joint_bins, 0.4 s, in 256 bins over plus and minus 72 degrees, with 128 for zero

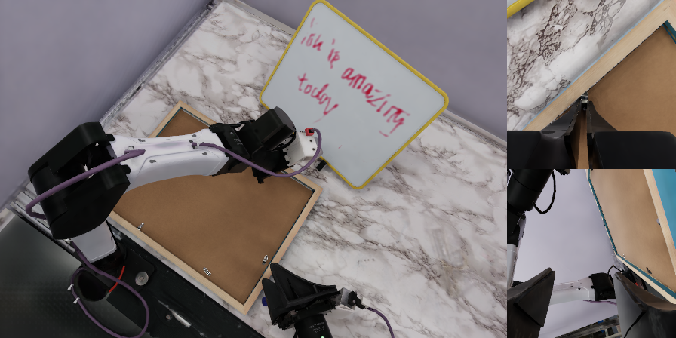R joints 58 65 6 43 6 108, 163 -23 117, 61 75 -27, -39 -1 -92, 66. L joints -26 106 65 -14 10 13, 377 104 29, 43 -39 -82, -67 -74 0, 7. Camera 129 15 771, 28 17 -95, 55 -83 1

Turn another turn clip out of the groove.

128 128 128 128 128 128 192 133 140 149 95 149 184 0
